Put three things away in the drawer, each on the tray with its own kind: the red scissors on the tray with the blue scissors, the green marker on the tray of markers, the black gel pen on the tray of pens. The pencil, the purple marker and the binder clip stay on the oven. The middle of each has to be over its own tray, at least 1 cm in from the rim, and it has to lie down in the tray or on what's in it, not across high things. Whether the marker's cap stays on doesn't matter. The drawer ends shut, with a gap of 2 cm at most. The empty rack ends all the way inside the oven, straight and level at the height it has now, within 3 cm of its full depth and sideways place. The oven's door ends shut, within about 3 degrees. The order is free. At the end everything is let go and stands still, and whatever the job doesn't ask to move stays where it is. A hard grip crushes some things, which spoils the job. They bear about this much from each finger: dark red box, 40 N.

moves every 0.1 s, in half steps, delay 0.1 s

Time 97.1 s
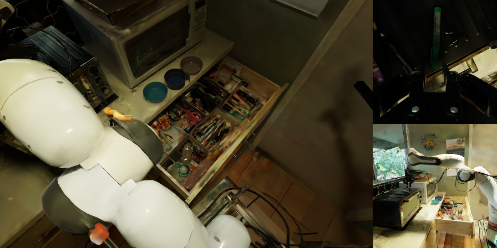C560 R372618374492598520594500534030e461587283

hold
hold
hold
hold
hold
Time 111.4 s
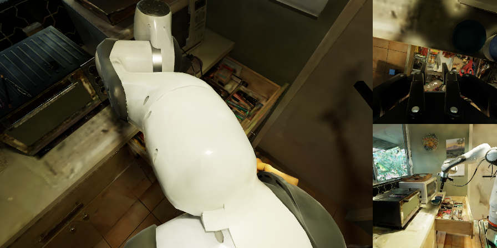C560 R456641370479597511552501586029e506557250

R365390469498512492500
R364390472498512492500
R359396479498512492500
R354402486498512492500
R342420499498512492500
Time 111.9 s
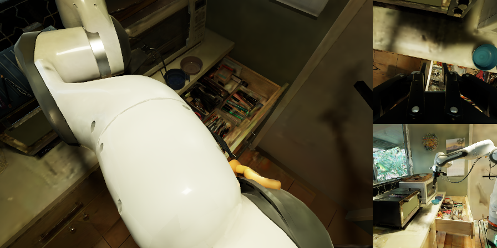C560 R426623358479597512552501585029e503558249

R332438514497512490500
R322462528497512490500
R314478542497512490500
R310494553496514493500
R309502558496514493500
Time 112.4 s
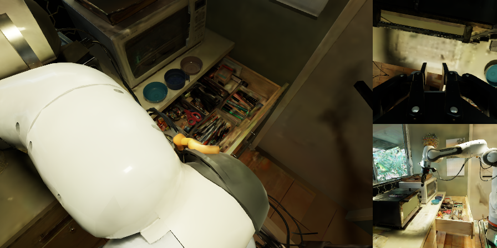C560 R393615353479597511552501586029e490562259

R326508565498514492500
R343510567498514492500
R381514569499514494500
R413516570499514494500
R452512563502514495500
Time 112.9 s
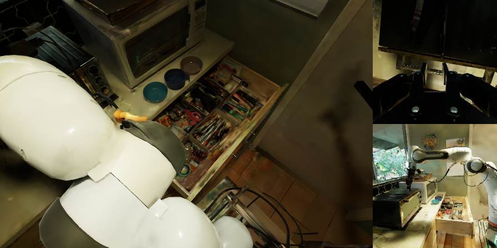C560 R365617356480598509552502586029e472574274

R479506554502514495500
R496500543502514495500
R505498534502514495500
R507498530502514495500
R508502527503514494500
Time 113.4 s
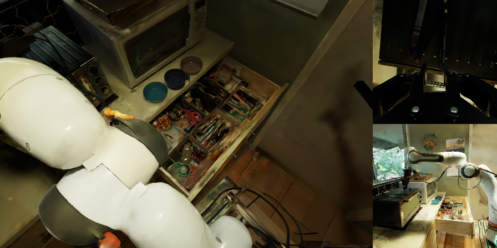C560 R362617359481598509553502585029e465582280

R505502527503510496500
R498492522504508500500
R495480516504504503500
R497470511505502504500
R500472504
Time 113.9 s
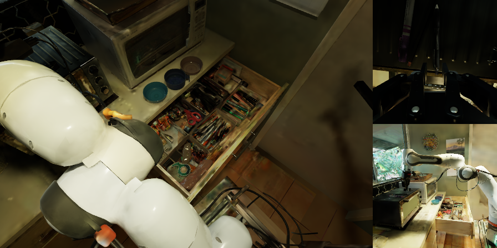C560 R362620362484598510557501582029e462585282

R501480502
R504494498
R503500496
R504504495
R505504497
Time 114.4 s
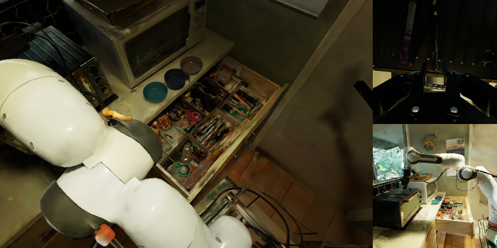C560 R362617363483598512557500582029e462585282

R505504497
R505504497
R504502495
R503500496
R503498496
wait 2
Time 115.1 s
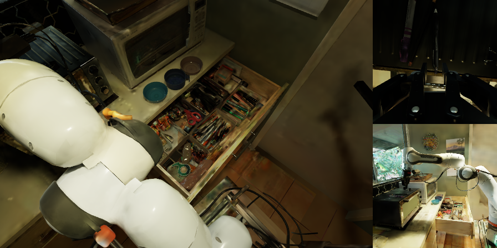C560 R362618362484598511557500582029e462585281

hold
R496500505
R496500505
R496502505
R497500504
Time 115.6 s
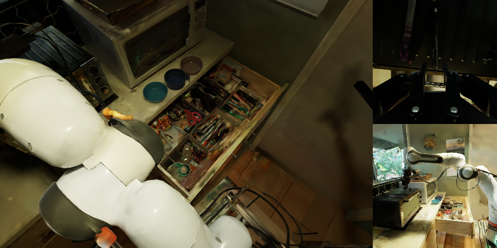C560 R362618362483598512557500582029e463584281

R496500502
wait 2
R493524504498500501506
R488548507498500501506
R486564508
R488572507
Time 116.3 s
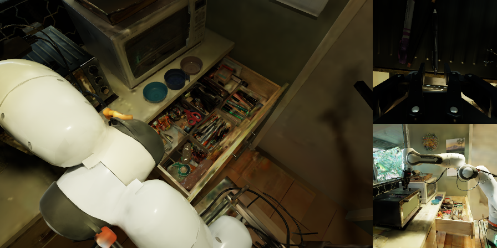C560 R361622363483598512557500582035e463584281

R489564504
R490552503
R493532499
R496516497
R495504496
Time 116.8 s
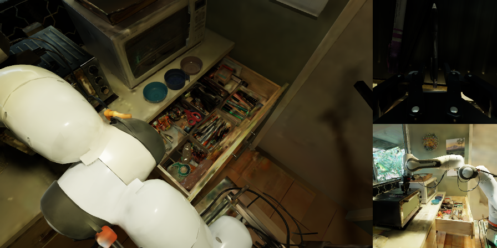C560 R360631365484598512557500582035e463584281

R497500495
R497498495
R497500495
R498500496
hold
R499500498500500500464
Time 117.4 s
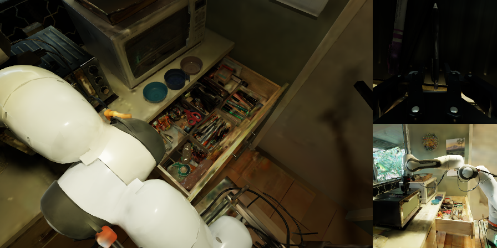C560 R360631364483598511557501582035e463584281

R499500498500500500464
R502500499500500500468
R502500499500500500477
R502500499500500500485
R502500499500500500486
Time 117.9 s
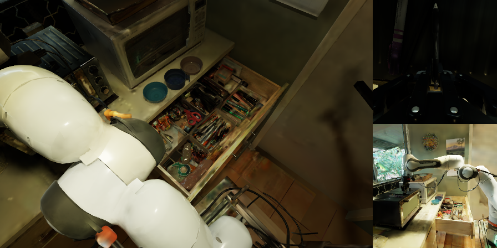C560 R360631364483598511557501582014e463584281

R502500499500500500486
hold
hold
hold
hold
hold
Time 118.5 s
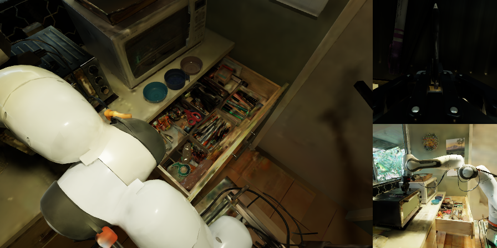C560 R360631364483598511557501582014e464583281

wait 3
R500476500
R500452500
R524432498500494500490
R549420498499490498490
R601432497498480496490
R646446496498472496490
R681464490498466496490
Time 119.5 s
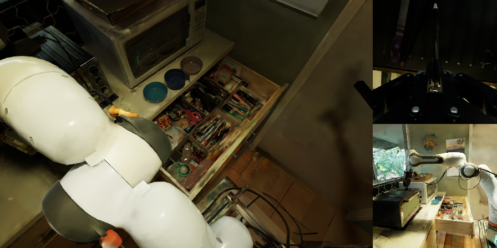C560 R369619366481598511551500586014e470578278

R701476484498462496490
R703496480499460498490
R701512480501460497490
R693538486502460499490
R683558494502458499490
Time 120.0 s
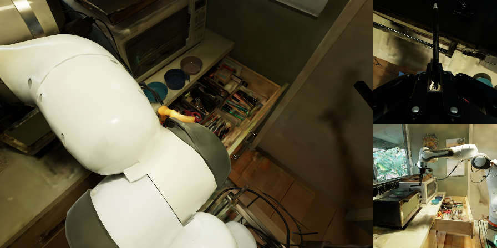C560 R406617367481598505530501595014e489564268

R669580501503458501490
R660592509503458501490
R648602513504460503490
R642604518504460503490
R637602521504460503490
